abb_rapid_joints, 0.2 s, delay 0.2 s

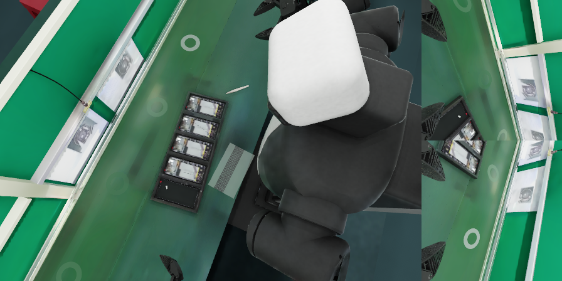R joints 32 -7 -60 -140 -1 42 78, 263 -442 248, 75 31 -59, 40 -92 2, 92. L joints 34 9 61 -141 0 44 -76, 266 450 243, 74 -29 -60, -38 -92 -4, 92. Camera 165 212 959, 10 -24 -97, -92 -39 0
T_ROB_R: MoveAbsJ [32.4,-7.4,-60.4,-140.1,-1.0,41.8,78.5], vmax, fine, tool0;
T_ROB_R: g_MoveTo 92.4;
T_ROB_L: MoveAbsJ [33.8,8.6,60.6,-140.5,-0.1,44.2,-76.4], vmax, fine, tool0;
T_ROB_L: g_MoveTo 92.4;

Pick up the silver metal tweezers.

T_ROB_R: MoveAbsJ [33.0,-9.7,-53.9,-139.4,2.2,42.9,76.2], vmax, fine, tool0;
